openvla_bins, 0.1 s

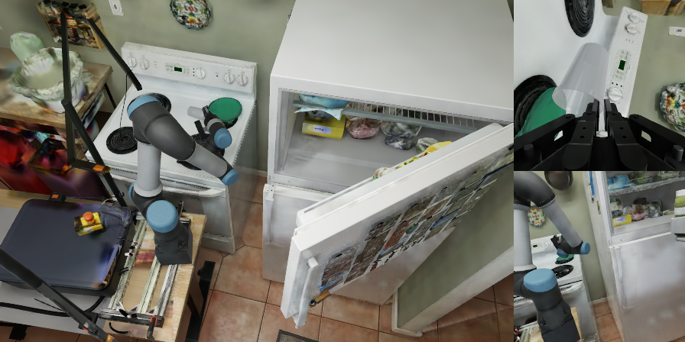R -249 -288 1753, -38 -54 75, -23 -73 -64, 6. Camera 1481, 0 -58 -81

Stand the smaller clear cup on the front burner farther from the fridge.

128 128 128 128 128 128 0
